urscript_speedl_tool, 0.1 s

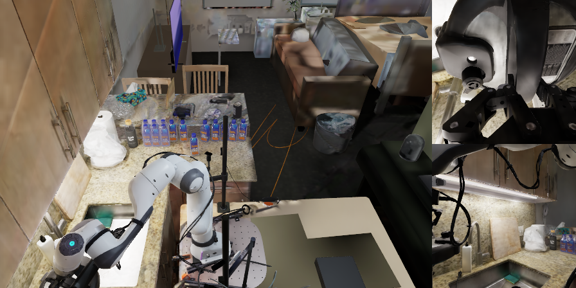R -585 1143 592, -41 90 15, -33 0 -94, 29. Camera 1626, 0 63 78, 100 0 0

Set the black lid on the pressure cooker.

speedl(in_tool([0.004, 0.128, 0.031, -0.16, 0.00, 0.07]), a=5)
rq_move(254)
